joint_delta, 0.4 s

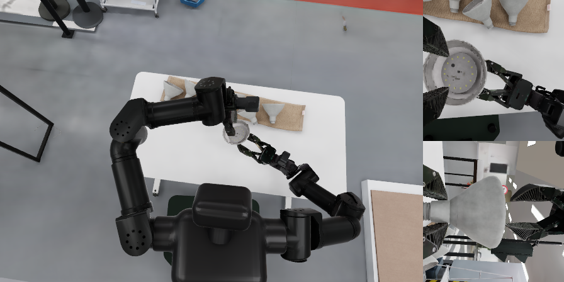R joints -18 -60 63 -94 -46 -47 20, 400 -101 213, 48 87 13, 87 -49 7, 33. L joints -107 17 -86 -98 53 72 -56, 414 -65 322, -9 -29 -95, -99 13 5, 46. Camera 13 33 1354, 31 -1 -95, 2 -100 1

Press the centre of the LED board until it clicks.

R500500500500500500500467 L505498499502500500501475
